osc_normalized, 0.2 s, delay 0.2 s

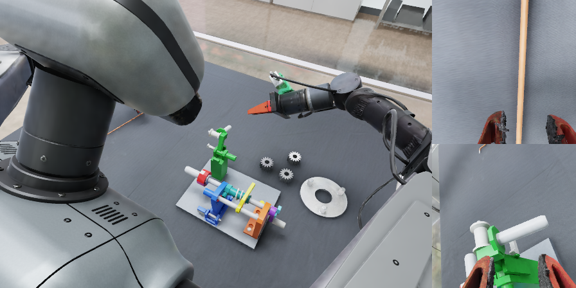R 512 -30 223, -19 85 -50, 70 -24 -67, 22. L 499 445 42, 1 0 -100, -24 -97 0, 21. Camera 4 -197 696, 57 33 -76, 50 -87 0

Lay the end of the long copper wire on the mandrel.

[0.000, 0.000, 0.000, 0.000, 0.000, 0.000, 0.49, -0.001, 0.000, -0.043, 0.000, 0.000, 0.000, 0.52]
